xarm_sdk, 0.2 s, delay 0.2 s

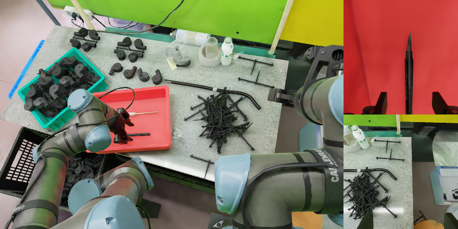R 367 -287 412, 46 1 -89, 1 -100 0, 88. L 279 237 47, 6 -20 -98, 96 29 0, 61. Camera 62 -150 957, 33 24 -91, 29 -95 -15
right.set_servo_cartesian([366.6, -287.5, 411.9, -179.9, -27.6, 0.7])
right.set_gripper_position(850)
left.set_servo_cartesian([279.2, 237.5, 47.2, -179.8, 11.8, 106.9])
left.set_gripper_position(588)

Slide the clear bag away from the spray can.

left.set_servo_cartesian([286.4, 239.1, 50.5, -180.4, 11.2, 106.3])
left.set_gripper_position(646)
